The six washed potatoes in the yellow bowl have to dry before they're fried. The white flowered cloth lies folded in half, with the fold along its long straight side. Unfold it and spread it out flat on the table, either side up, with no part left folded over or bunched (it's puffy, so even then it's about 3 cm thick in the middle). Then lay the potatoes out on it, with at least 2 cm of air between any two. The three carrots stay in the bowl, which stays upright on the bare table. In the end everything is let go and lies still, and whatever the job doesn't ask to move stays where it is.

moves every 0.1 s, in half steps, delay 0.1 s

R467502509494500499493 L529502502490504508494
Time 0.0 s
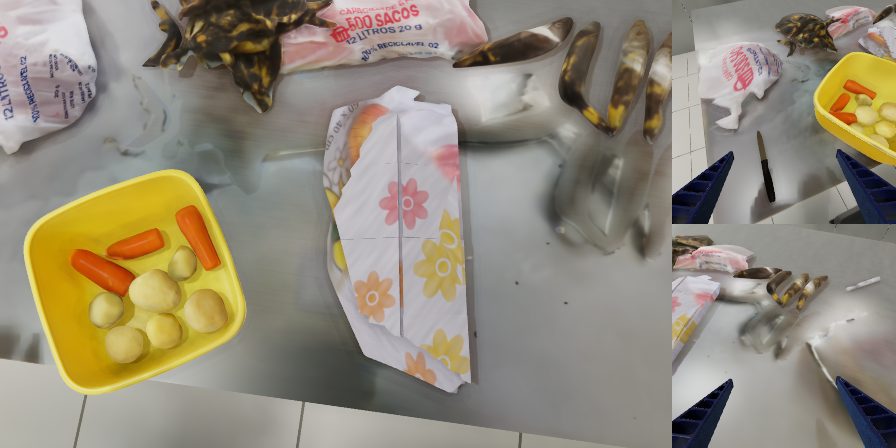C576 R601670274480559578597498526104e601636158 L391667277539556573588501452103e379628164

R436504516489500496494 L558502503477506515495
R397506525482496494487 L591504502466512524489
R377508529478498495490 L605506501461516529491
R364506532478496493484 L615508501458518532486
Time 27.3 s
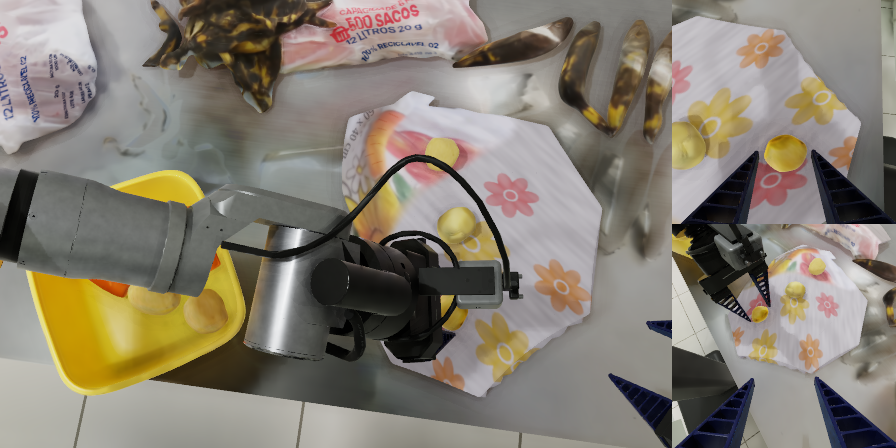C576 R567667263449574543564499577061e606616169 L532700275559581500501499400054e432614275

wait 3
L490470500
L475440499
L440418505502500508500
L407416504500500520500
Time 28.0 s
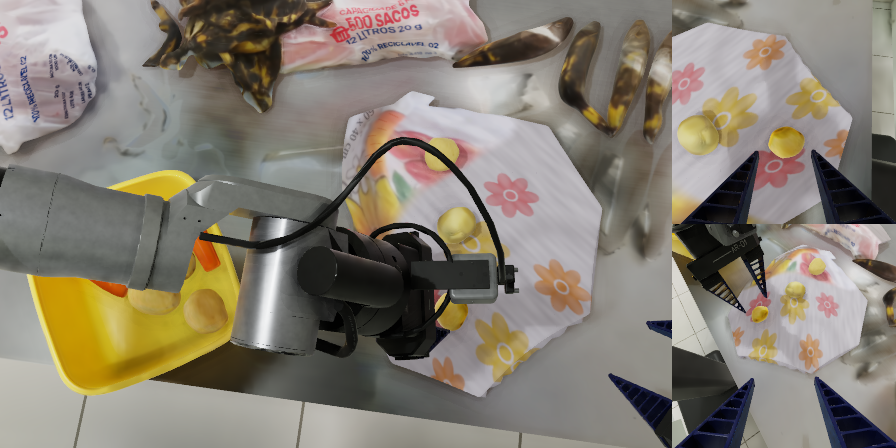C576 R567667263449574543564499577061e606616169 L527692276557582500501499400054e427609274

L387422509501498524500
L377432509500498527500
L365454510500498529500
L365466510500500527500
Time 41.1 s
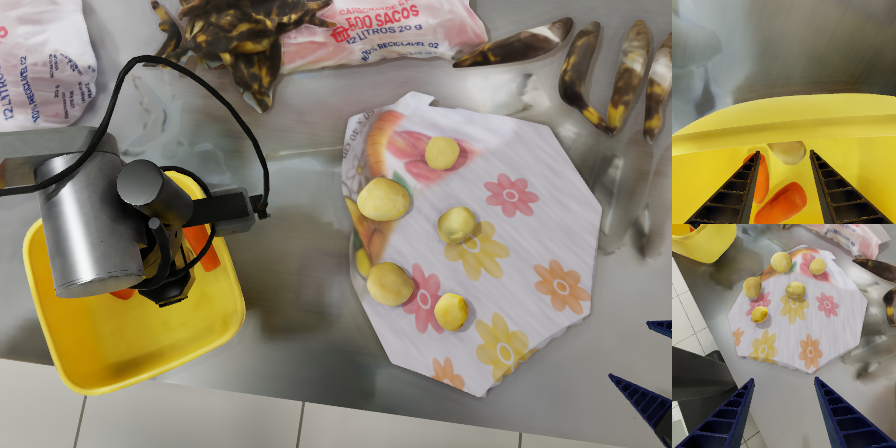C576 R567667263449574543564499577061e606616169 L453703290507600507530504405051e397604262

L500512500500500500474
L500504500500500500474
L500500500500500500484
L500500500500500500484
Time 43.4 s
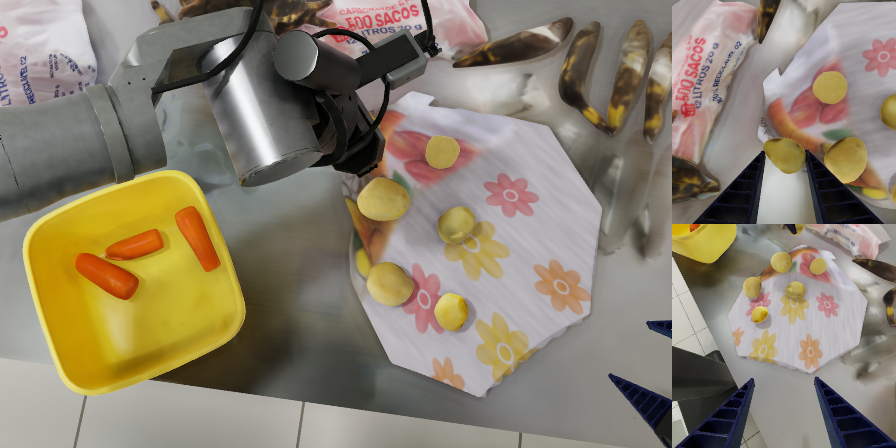C576 R567667263449574543564499577061e606616169 L509689326538588529552506415041e430609274

L508562507
L501526506500500500515
L500510500500500500515
L498504498500500500512
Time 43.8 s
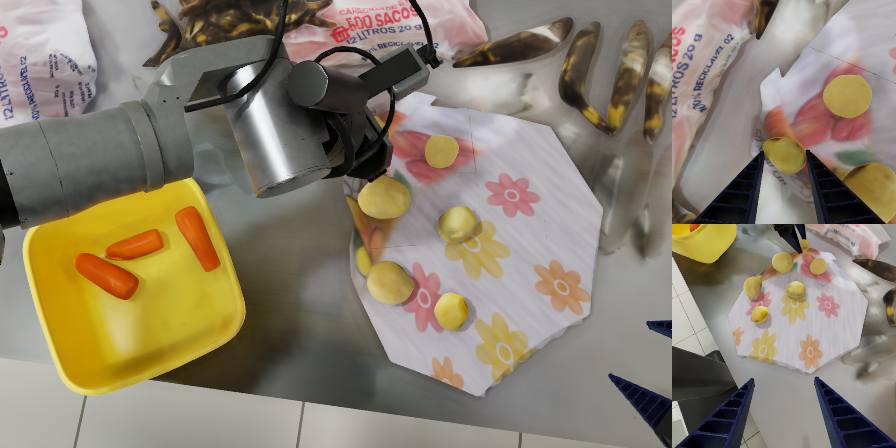C576 R567667263449574543564499577061e606616169 L511699328539587530553506415048e433615276

hold
hold
hold
hold
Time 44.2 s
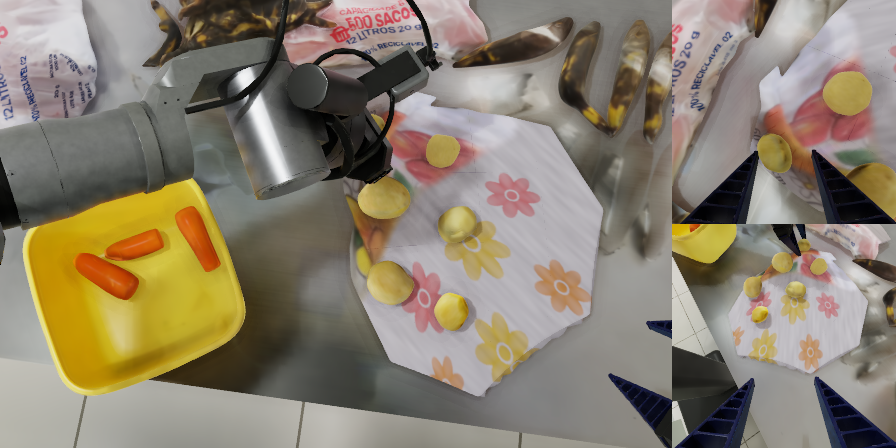C576 R567667263449574543564499577061e606616169 L511699328539587530553505415055e432614276

L491468496
L484438491
L458406505
L432396515
L410394530
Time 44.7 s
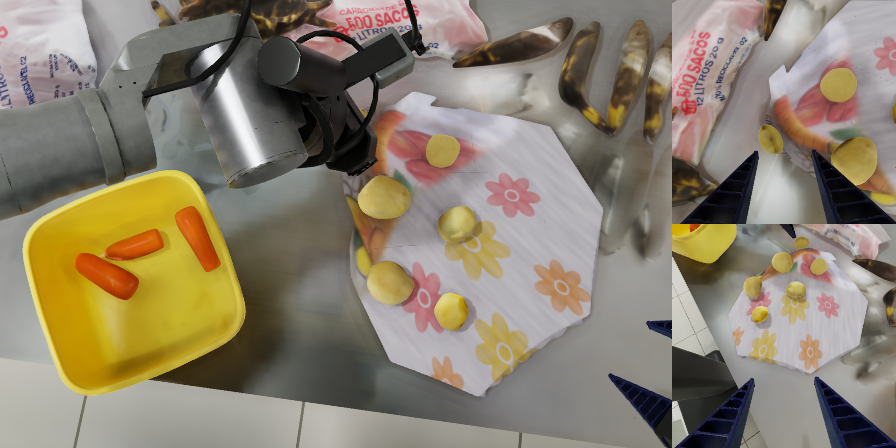C576 R567667263449574543564499577061e606616169 L504687328539587530553505415055e425608274

L410402530
L425420529
L440436526
L472466512
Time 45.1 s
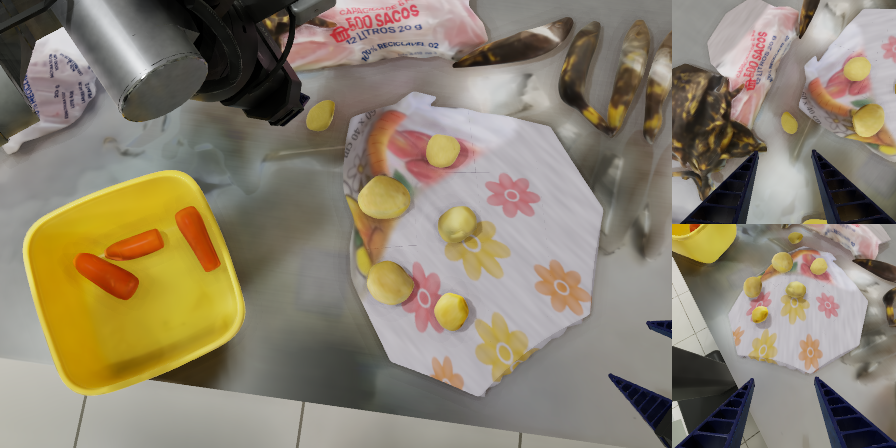C576 R567667263449574543564499577061e606616169 L487669334539587530553505415055e414603270

L491486506
hold
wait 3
R482504520493512497500 L507530492500488498500
R462510541486522493500 L511560487501474494500
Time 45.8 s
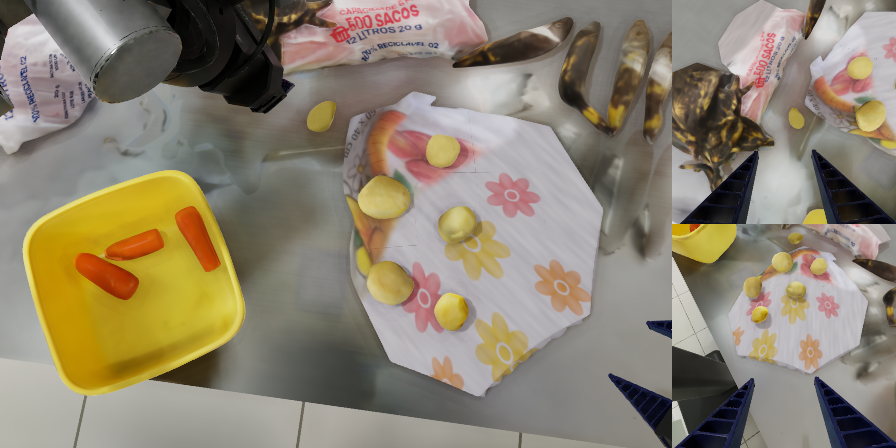C576 R567668264450575543566500575061e606614171 L485667335539587531555505417055e412602269

R438516561480528486500 L512594479500464492492
R426520574476536485500 L513610475500458492492
R414524581476540483500 L512602473499466494491
R412528583473542481500 L513582475499476494495
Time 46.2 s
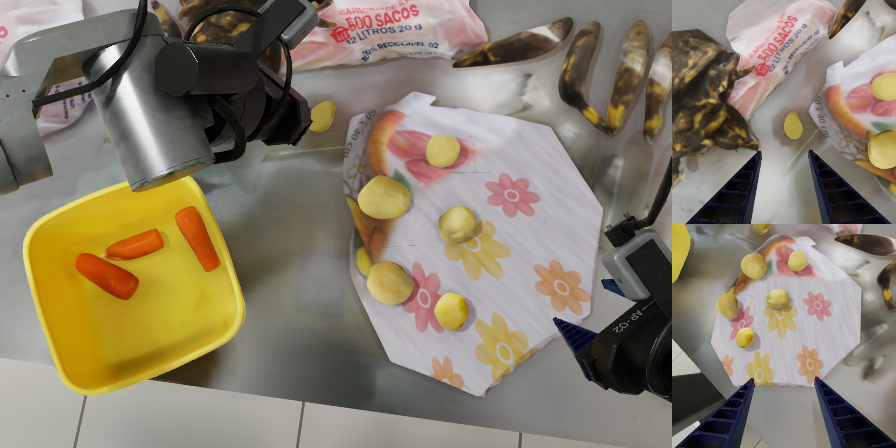C576 R555671276467585541582505556061e605603192 L488684332534584543576502435047e412603269

R416536582473542481500e417438697 L506542488499488496500
R423544577476540483500e396456677 L500520492
R449544554480532486500
R466540540485524489500
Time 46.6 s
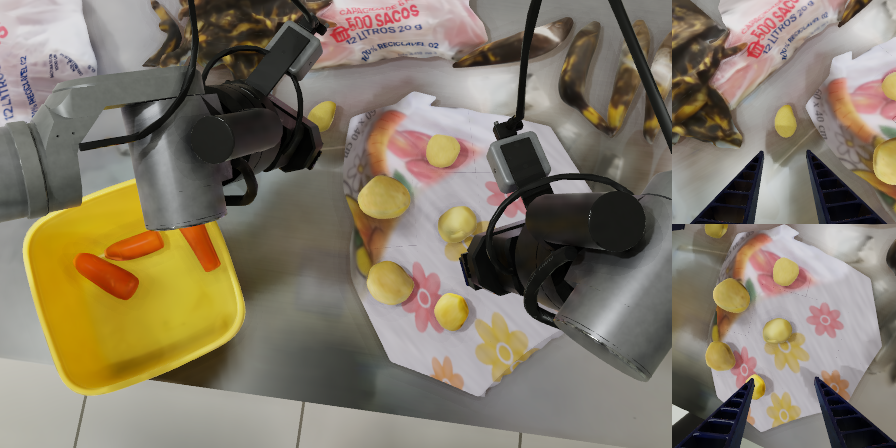C576 R539679291488594531596502529061e591593227 L489692330533583545581500441044e414605271

R486522521491514496500
R497508505
hold
hold
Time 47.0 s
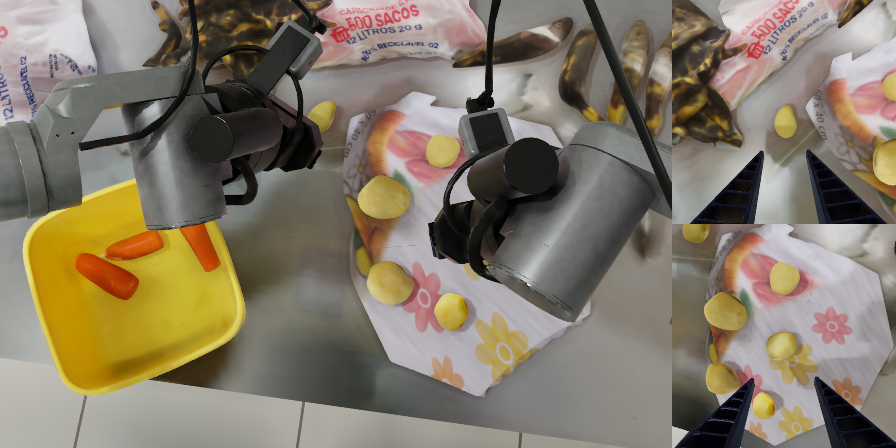C576 R536683295494596527598500522061e583592237 L489692330533583545581499441044e415605271

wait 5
R496530511502488498500 L506520507
R490558521502476498500 L511540514500502502500
R490570519500484498500 L512552518
R494564518 L513550524
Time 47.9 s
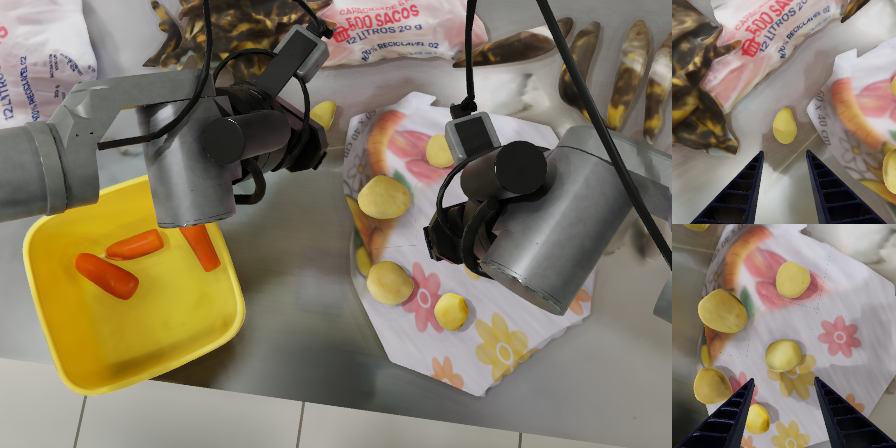C576 R535690298492596527595499530061e582595240 L491697332533583545580500441044e417608272

R495546513 L513544524
R498532509 L511536520
R497514507 L507522515
R498506500 L505516511e501524504
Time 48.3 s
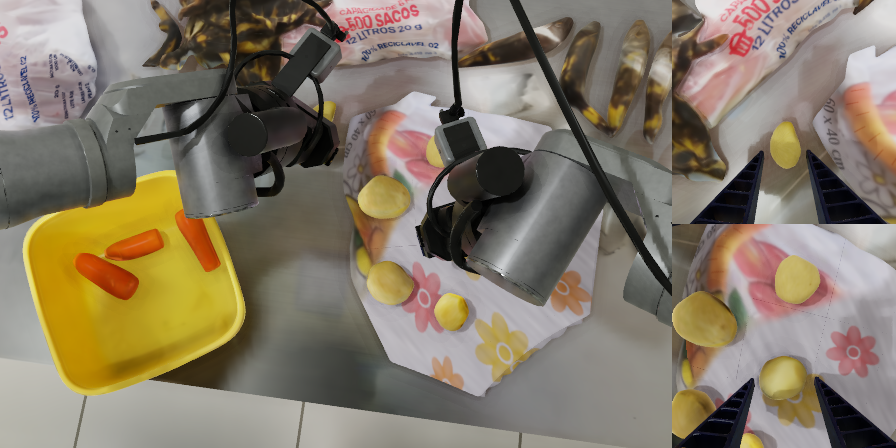C576 R534698300492596527595499531061e580599244 L494705336533583545580500441044e422614275

R498500502500498500469 L503508505500500500474e497520503
R498500502500498500469 L502502502500500498474
R496500501500500500481 L502496502502500498485
R496500501500500500486 L500496502502500500489
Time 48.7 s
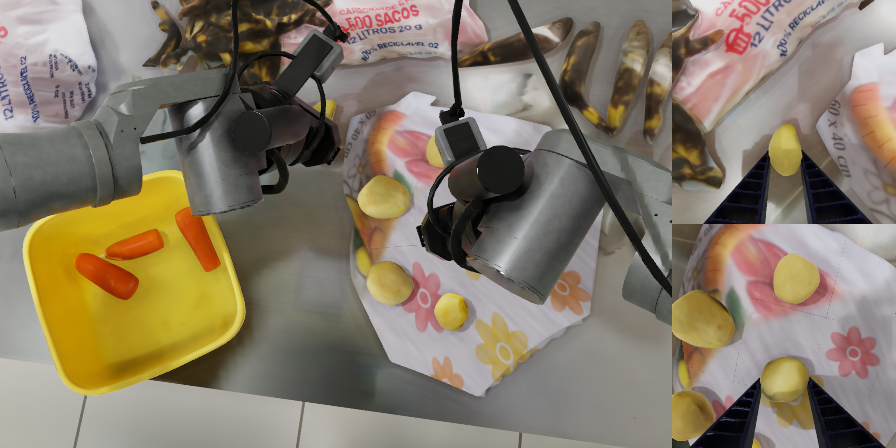C576 R534699300492596526595499531046e580599244 L494707337533583545580500440030e422617275

R498498500500498500486 L500496500500500500489
R500498502500500500486 L500498500500500500489
R500498500
R500498500
